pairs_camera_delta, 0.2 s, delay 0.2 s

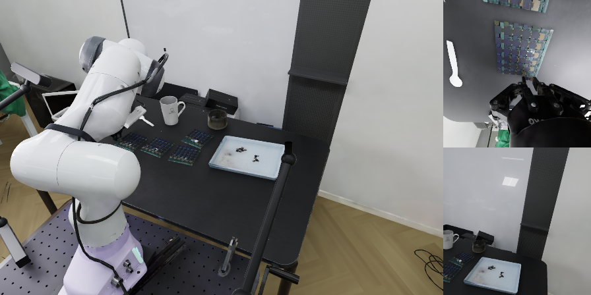R -492 -52 1395, -24 69 68, -38 58 -72, 25. Camera 862, -1 -78 -63

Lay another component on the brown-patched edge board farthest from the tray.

position x=+1 y=+2 z=+2 rotation rx=+0.1 ry=+0.0 rz=-0.9 grip=-24
